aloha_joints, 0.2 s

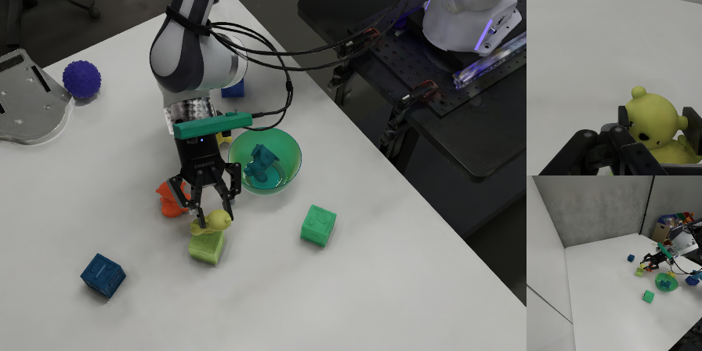R joints -42 63 38 -99 49 142 30, 670 72 128, 28 82 -49, 95 -19 24, 50. Camera 858 491 1042, -29 -42 -86, -82 58 0
[-0.732, 1.093, 0.655, -1.736, 0.849, 2.473, 0.526, 0.57]

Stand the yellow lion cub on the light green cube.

[-0.738, 1.127, 0.673, -1.705, 0.871, 2.478, 0.506, 0.11]
